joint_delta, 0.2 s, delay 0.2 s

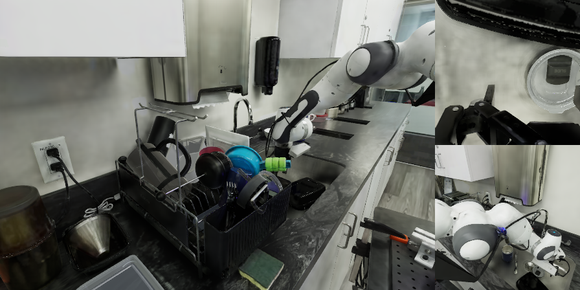R joints -42 65 7 -77 -12 142 -21, 577 -415 -92, 0 0 -100, 18 98 0, 84. Camera 245 566 448, 55 -76 -35, -81 -58 -1

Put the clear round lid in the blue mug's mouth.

R500503501504499499498500
